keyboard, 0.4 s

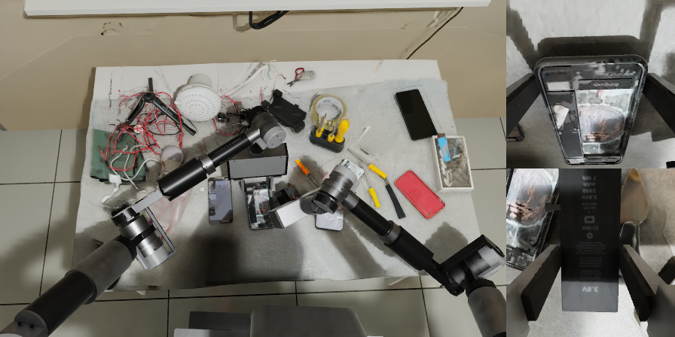R 118 1167 370, -14 95 27, 89 1 45, 37. L 29 1205 442, 2 98 -22, 100 0 9, 67. Camera 1228, 1 92 38, 100 -2 0

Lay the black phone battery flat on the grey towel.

R> d11 f1 w17 q7 x37 L> a5 s9 q11 x42
